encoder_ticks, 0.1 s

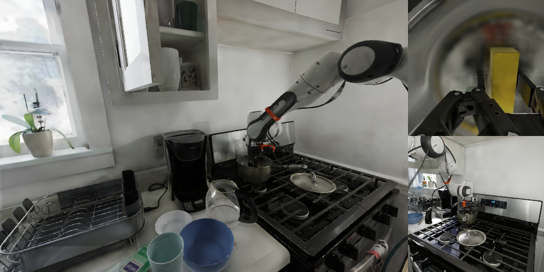R joints -1 34 3 -103 -3 138 -23, 656 18 56, 0 0 -100, -45 89 0, 46. Camera 53 673 481, 85 -48 -23, -50 -86 -4
2032,2440,2084,879,2017,3619,1784,46

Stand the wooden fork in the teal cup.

2027,2425,2087,877,2023,3604,1778,46
